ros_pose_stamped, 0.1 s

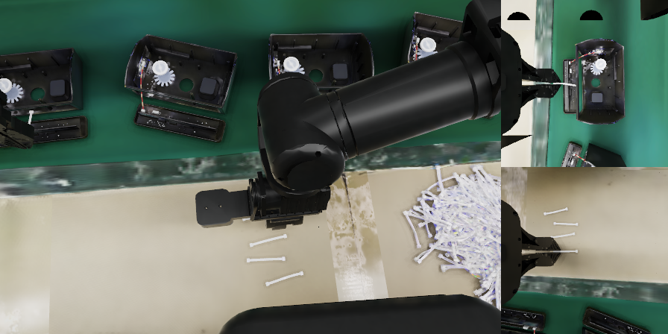R 256 -13 14, -1 0 -100, 100 4 -1, 4. L 426 443 46, 0 1 -100, 3 -100 -1, 4. Camera 149 43 778, 25 -2 -97, -8 -100 0
right_pose: {position: {x: 0.2557, y: -0.0126, z: 0.0140}, orientation: {x: -0.693, y: -0.721, z: 0.005, w: 0.002}}
right_gripper: {position: 0.0036}
left_pose: {position: {x: 0.4259, y: 0.4433, z: 0.0457}, orientation: {x: -1.000, y: -0.015, z: -0.001, w: 0.003}}
left_gripper: {position: 0.0038}

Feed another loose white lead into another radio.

right_pose: {position: {x: 0.2560, y: -0.0129, z: 0.0339}, orientation: {x: -0.693, y: -0.721, z: 0.005, w: 0.002}}
right_gripper: {position: 0.0000}
left_pose: {position: {x: 0.4464, y: 0.4456, z: 0.0388}, orientation: {x: -1.000, y: -0.017, z: 0.000, w: 0.004}}
left_gripper: {position: 0.0000}
